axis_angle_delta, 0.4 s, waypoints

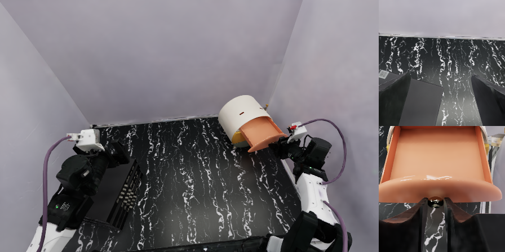R 380 -419 217, 93 24 -28, 25 -97 -2, 22. L 334 230 348, 99 -6 -13, -4 -99 12, 89. Camera -48 -33 873, 65 -2 -76, -7 -100 -3

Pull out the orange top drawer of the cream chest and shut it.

right position: 3.4 0.9 0.2; rotation: -0.51 -0.56 0.66 0.4; gripper: 0.8
left position: 0.0 0.0 0.0
